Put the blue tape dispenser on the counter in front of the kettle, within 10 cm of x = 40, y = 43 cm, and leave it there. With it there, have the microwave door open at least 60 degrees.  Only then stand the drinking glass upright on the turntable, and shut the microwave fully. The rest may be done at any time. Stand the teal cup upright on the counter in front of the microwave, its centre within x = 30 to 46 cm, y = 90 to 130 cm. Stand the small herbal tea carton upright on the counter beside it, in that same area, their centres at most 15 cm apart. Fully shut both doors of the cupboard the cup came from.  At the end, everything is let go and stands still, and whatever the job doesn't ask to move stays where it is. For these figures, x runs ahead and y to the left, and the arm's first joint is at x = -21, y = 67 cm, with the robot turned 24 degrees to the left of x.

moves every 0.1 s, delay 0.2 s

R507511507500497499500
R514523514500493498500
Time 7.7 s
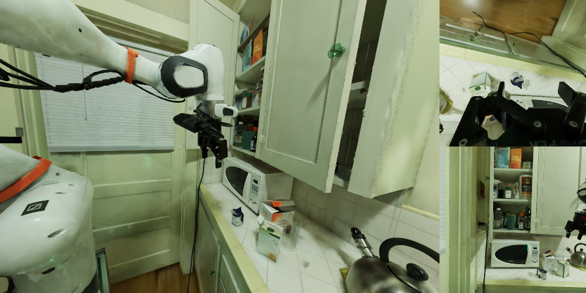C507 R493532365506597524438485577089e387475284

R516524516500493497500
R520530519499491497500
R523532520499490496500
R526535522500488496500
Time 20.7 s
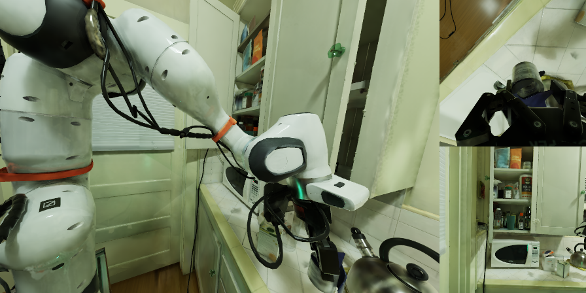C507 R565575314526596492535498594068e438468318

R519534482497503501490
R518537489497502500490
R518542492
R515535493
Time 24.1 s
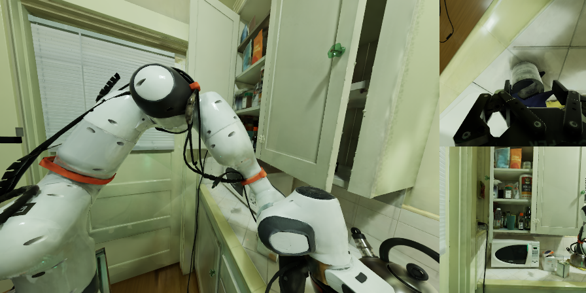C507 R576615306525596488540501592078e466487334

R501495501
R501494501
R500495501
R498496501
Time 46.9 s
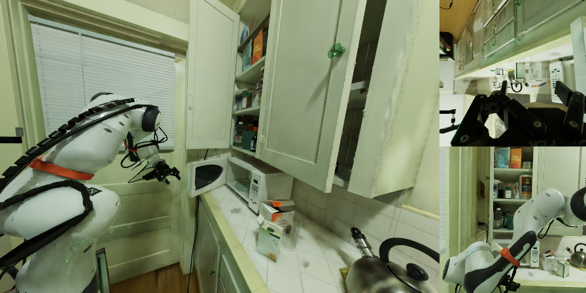C507 R438584435576546454552499586081e414489371

R529493471502501508500
R531493471502501509500
R535493468502501510500
R528493473502501508500
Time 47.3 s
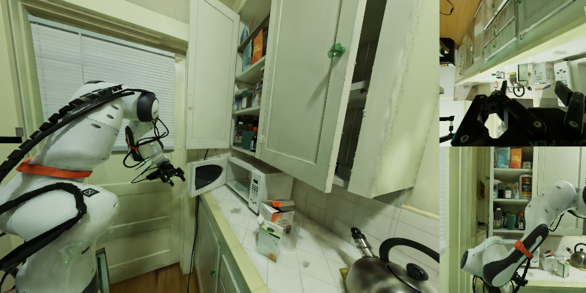C507 R448583428574551455553498585081e416481362

R529492473502501508500
R529492473502501509500
R532493471503501510500
R526494476502501508500
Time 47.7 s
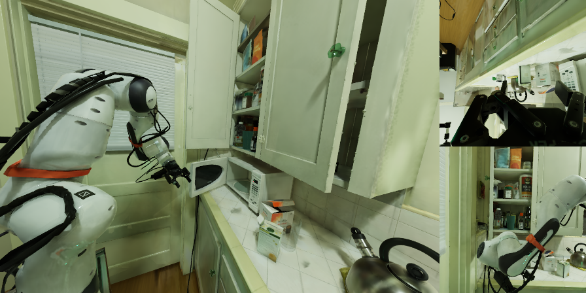C507 R458581421570556456554498584081e418475353

R528493475502501508500
R528493474503501509500
R532493472503501510500
R526493477502500508500
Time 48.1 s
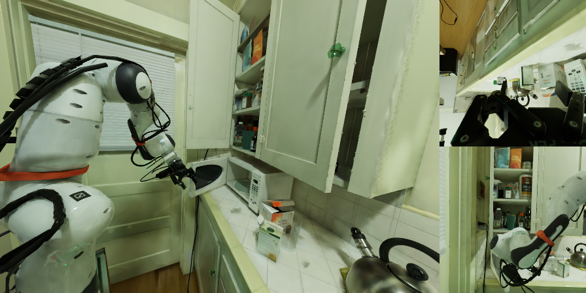C507 R468579414567561457556498583081e419471344

R527492476503500508500
R528493477503500509500
R533493474503500509500
R526494479503501508500
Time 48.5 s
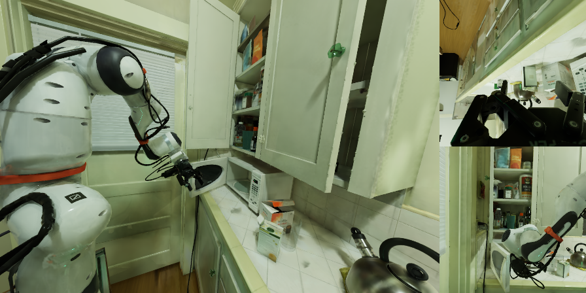C507 R477578408562566458557498582081e419468336

R527493478503501508500
R528493478503500508500
R533493476504500509500
R526494481503500508500
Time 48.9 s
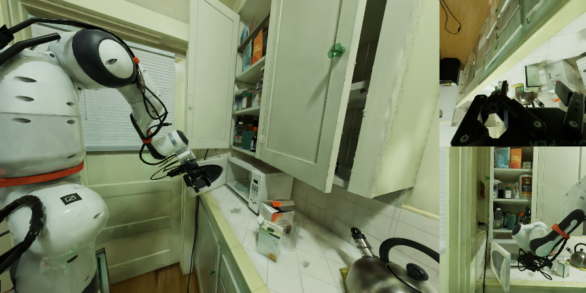C507 R486577402559570460558499582081e418466330

R528494480503500509500
R530495481504500509500
R535495479505500510500
R529496483504500508500
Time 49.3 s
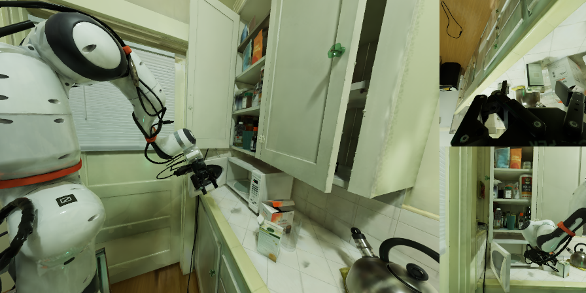C507 R497575394554575462559499581081e418465324

R530497483504500509500
R532498484505500509500
R537499483505500511500
R531498487504500509500
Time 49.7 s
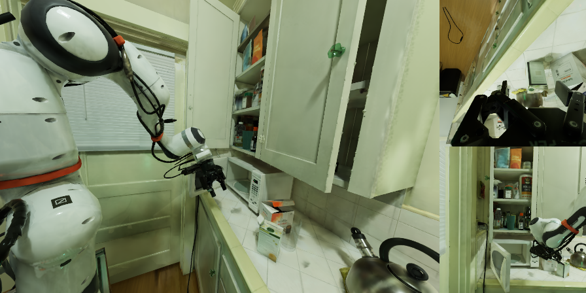C507 R507574388548580465560499580081e419465321

R534498488505500509500
R537498491506500510500
R544499491507499511500
R539500493505499509500
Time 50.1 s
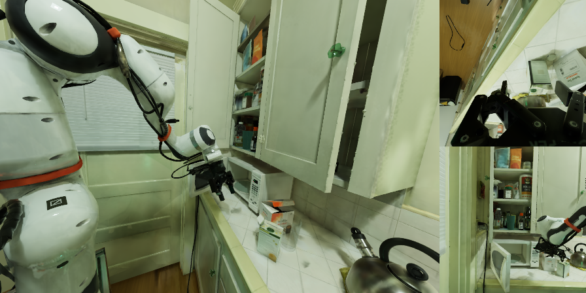C507 R516575382541586469560500580081e421465319

R542503494505499509500
R543505496505499510500
R549507495506499511500
R543505497504500509500
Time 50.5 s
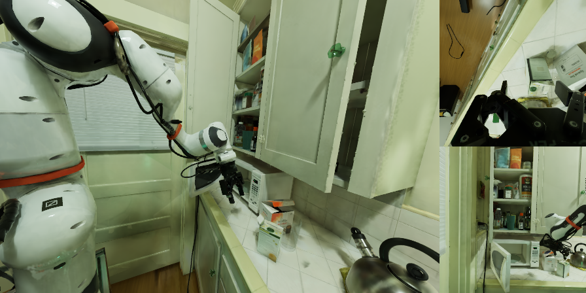C507 R526575378534591475561499580081e424465319

R546507496504500509500
R546508497504499509500
R547509498505499509500
R544508498504499508500
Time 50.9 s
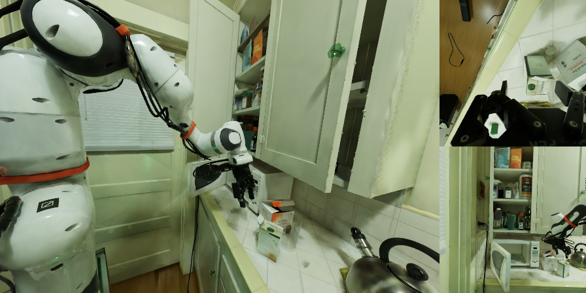C507 R536576374525595481561500579081e429467323

R538510500503498506500
R532512503501498504500
R527512504501498503500
R523511505
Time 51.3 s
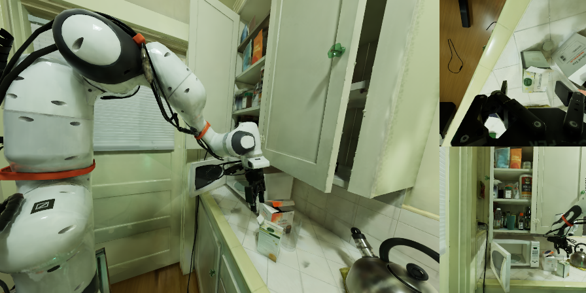C507 R546578371519597486562500579081e436469327

R521509504
R520508504
R519507503
R518507503
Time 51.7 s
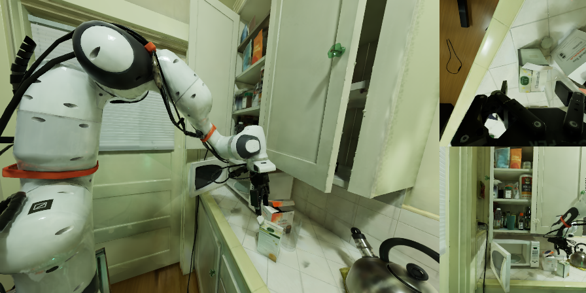C507 R550581371518597486561500579081e439470330

R518507503
R515505504
R513504504
R510502505
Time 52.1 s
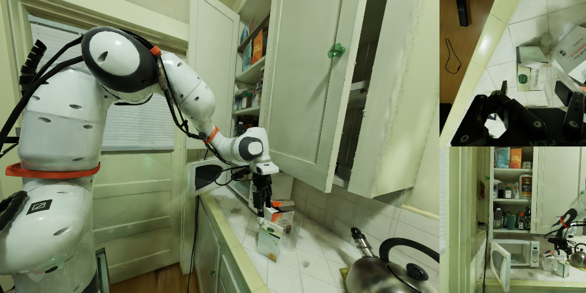C507 R553582371518597486561500579081e441472331

R509502505
R509501504
R508502504
R508502503
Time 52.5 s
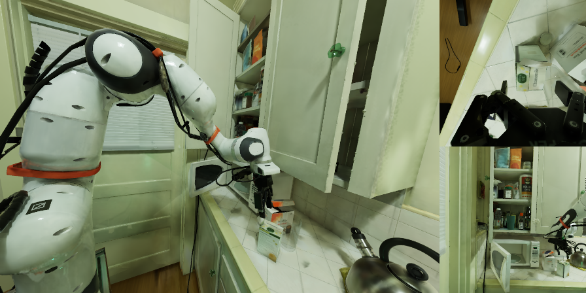C507 R554583371518597486561500579081e442472332

R505502502
R503501501
hold
R498499499
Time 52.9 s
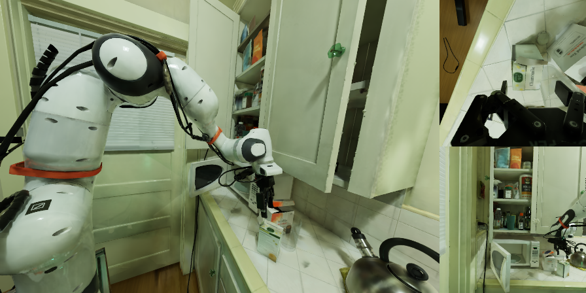C507 R556583372518598487560500580081e444473333

R497498499
R496498498
R496498499
R497498499
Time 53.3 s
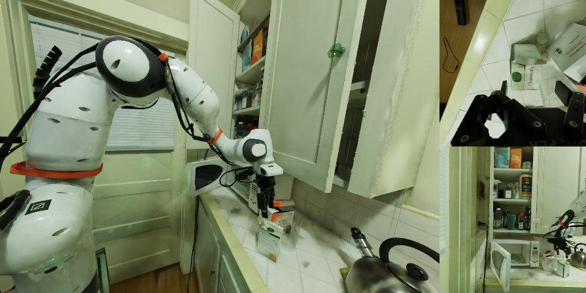C507 R556584372517598487560500580081e444473334

R497498499
R498498500
R498498500
R498499500
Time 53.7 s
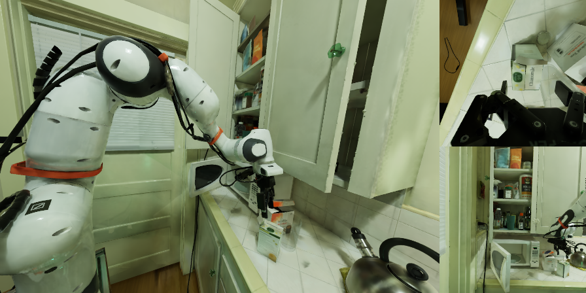C507 R556584372517598486560501580081e444473334

R498499500
hold
R498501500
R498501500
R498501500
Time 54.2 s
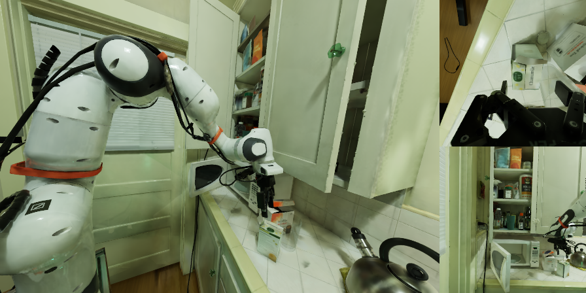C507 R556583372517598486560501580081e444473334

R498501500
R498501500
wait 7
R503511499
R506521498
R508528497
R512534498
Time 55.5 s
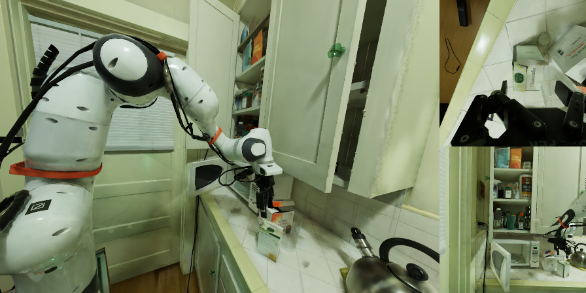C507 R555584371516598486560501580081e444473334

R513534499
R513533500
R512523501
R511520501
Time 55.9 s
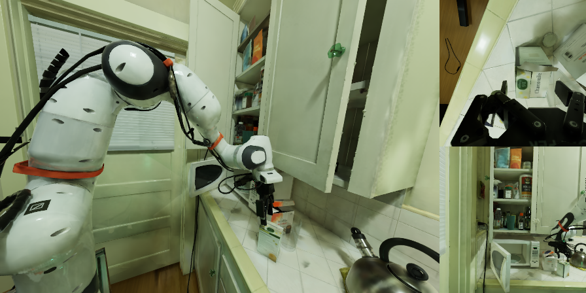C507 R555591370516598486560502580081e446475335

R511518502
R511517502
R510514502
R509514502
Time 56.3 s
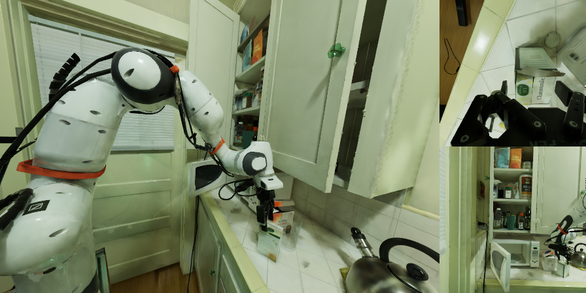C507 R556596369516598485561502579081e449476337

R509514502
R509514502
R510515501
R509515501
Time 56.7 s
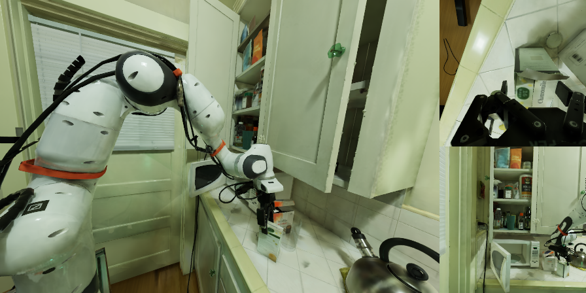C507 R557599369516598485561502579081e450477338

R509512502
R508509502
R508507503
R508505503
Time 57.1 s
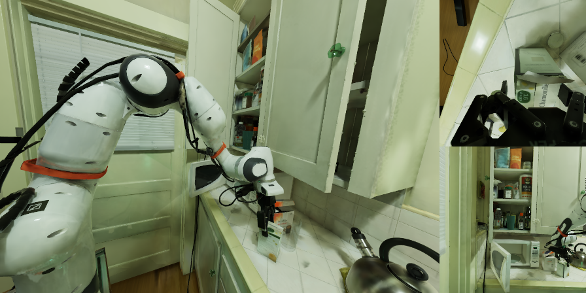C507 R557601369516598485561502579081e451478338

R508505503
R508505502
R507505502
R506504501
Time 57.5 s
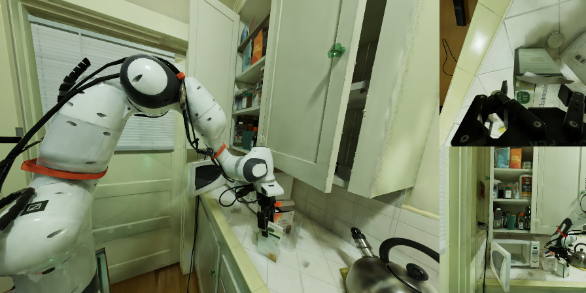C507 R558602369516598486561501579081e452478339

R504502502
R503500502
R502499502
hold
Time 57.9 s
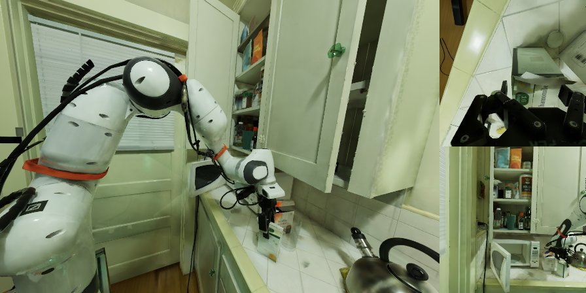C507 R559603369517598487560501580081e453479339

hold
hold
hold
hold
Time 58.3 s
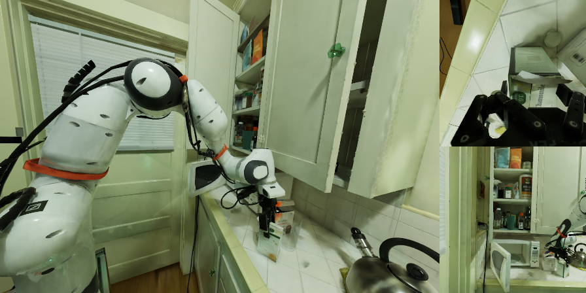C507 R560603370517598487560500580081e453479339

R499500499500500501460
R499500499500500501460
R499500499500500501460
R499500499500500501460
R498500499500500501460
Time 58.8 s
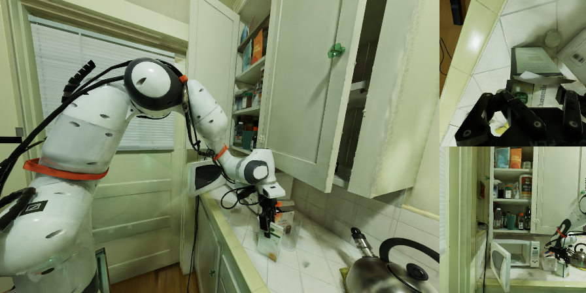C507 R560603369517598487560500580067e453479339

R498500499500500501460
R498500499500500501460
hold
hold
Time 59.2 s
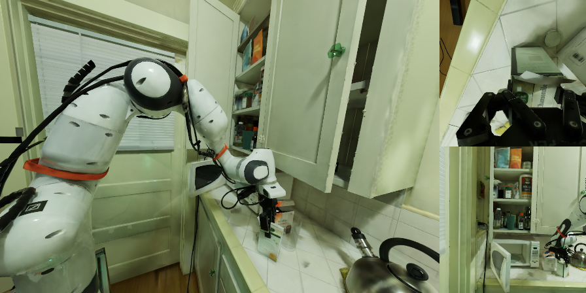C507 R560603369517598487560500580065e453479339

hold
hold
R494487498
R490474497
R482468507500493500490
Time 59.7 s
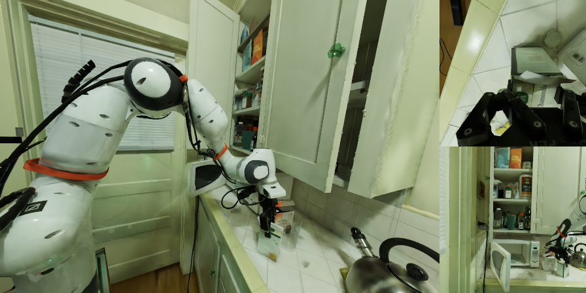C507 R560603369516598487560500580065e453479339

R475464519500487499490
R476471519500487498490
R472480524500484498490
R470487526499481498490
